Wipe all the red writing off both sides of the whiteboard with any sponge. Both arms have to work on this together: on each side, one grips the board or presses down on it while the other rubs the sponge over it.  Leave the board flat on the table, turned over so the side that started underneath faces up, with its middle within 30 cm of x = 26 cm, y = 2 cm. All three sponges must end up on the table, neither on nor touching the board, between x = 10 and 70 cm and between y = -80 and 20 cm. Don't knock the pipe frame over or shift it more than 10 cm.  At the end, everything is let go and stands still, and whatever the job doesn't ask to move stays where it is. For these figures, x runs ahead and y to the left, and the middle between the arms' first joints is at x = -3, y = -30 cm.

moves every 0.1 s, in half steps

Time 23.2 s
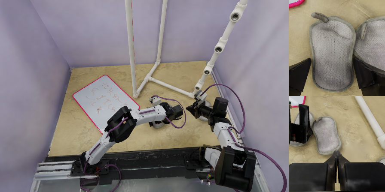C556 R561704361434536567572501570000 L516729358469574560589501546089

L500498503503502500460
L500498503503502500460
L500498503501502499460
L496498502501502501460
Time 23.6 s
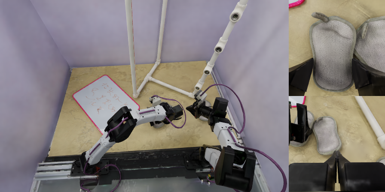C556 R561704361434536567572501570000 L516729358469574560589501546077

L497498500501500501460
L496498502501500501460
hold
hold
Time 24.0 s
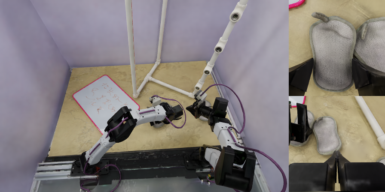C556 R561704361434536567572501570000 L516729358468573560589501546077

L496470499
L496438499
L497430500
L478416504500504497490
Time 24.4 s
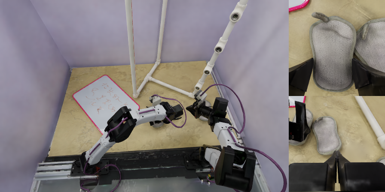C556 R561704361434536567572501570000 L515727358467573560589503545077

L455410508503508494490
L449420509501508496490
R472504504491500508500 L437434516503510494490
R442510508481502515500 L436456523504512493490
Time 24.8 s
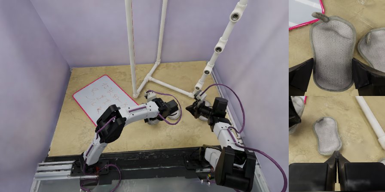C556 R558704361433536565570503571000 L506718358469573561591503542077

R440510511478502515500 L440480516501514496490
R439514515474508517500 L439478520503514494490
R440514522471514517500 L448474526505516488490
R446510521477514514500 L456476520502516489490
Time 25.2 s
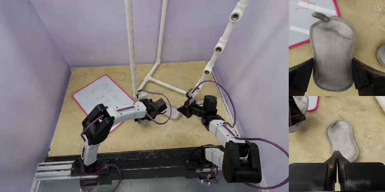C556 R546707361428539557567518572000 L492717359470573562593507537077

R440506525477516517500 L452476521502516489490
R439500532478518518500 L453476525502518486490
R447494533483516517500 L460486518501518487490
R440494537478516518500 L454484518501518487490
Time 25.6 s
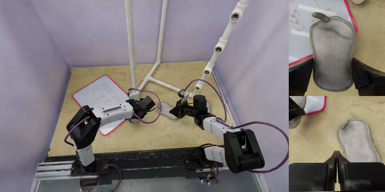C556 R536712360426543552567534566000 L480716361473572564594507533077

R434484543481518521500 L456482522502520486490
R439476545487516518500 L464486519501520487490
R432478544486514519500 L458484529501520487490
R427478545484516521500 L461482540502524486490
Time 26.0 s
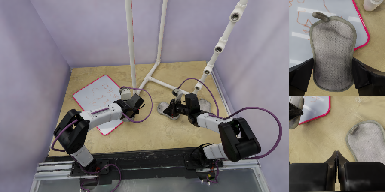C556 R526714362425545549566546559000 L470715363476573564596506528077

R436478545487514521500 L470488537501522487490
R427482542484514521500 L470488548501524487490
R425482543483514522500 L479486562504526487490
R430478542487514521500 L488488559504524487490
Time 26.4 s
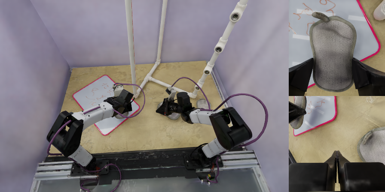C556 R515716363423545545563558551000 L460715369480574564597506523077

R425482543484514524500 L487488569505524488490
R423484544480514525500 L495488578505526488490
R429482544484512524500 L501490574505524488490
R425486545486512522500 L502490588505522488490
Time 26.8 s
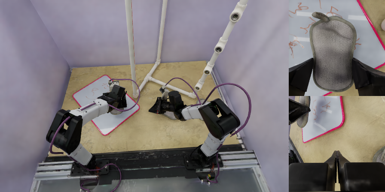C556 R505718366420545541560569541000 L453716376483575564598507518077

R423490544490512520500 L507486600506524487490
R432488544494512519500 L513480597509522484490
R430500548499510513500 L506478602510522485490
R431506554505510510500 L503480602509524487490
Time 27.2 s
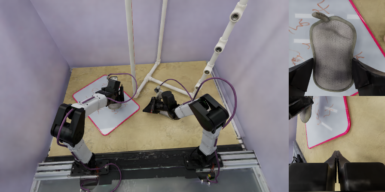C556 R495721368419544539557575534000 L449717386487576564599506513077

R438502555509508508500 L508480593509522487490
R434510556509508508500 L503480602511522488490
R437516556509508505500 L500480602511524488490
R442510556510508506500 L504478595511522488490
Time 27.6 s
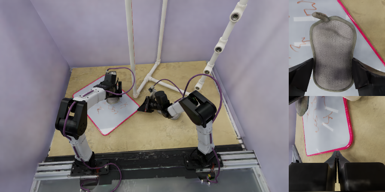C556 R486727373419543539556576534000 L446717397491576564600506507077

R460498545509508505500 L498480598511522488490
R481486534509508505500 L497482599511522488490
R489480528509508505500 L502482591511522488490
R490480526509506505500 L498486589508522488490
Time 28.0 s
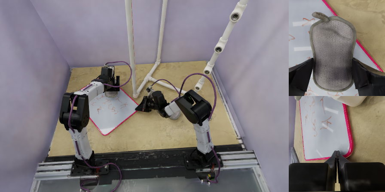C556 R484729374419543539556576533000 L442717409495575566600505503077

R490480526509506505500 L497490578506522490490
R490480526509506505500 L500488578506522490490
R491484522507506504500 L504488565506520490490
R494490516506504503500 L509496551505518491490
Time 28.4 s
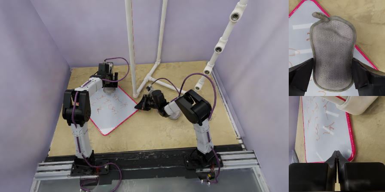C556 R483726377419540543555576535000 L439718417498575566600505498077

R497498506 L511500542506516490490
L512504540506514490490
L511504539506512490490
L510498543509510490490
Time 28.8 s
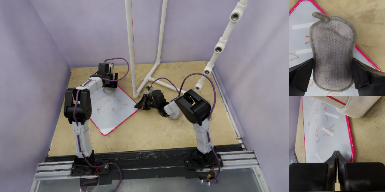C556 R483726378419539544556575535000 L438722418499577564600505495077

L510492543509510490490
L511490545512510489490
L511490545512510489490
L514488539512510489490
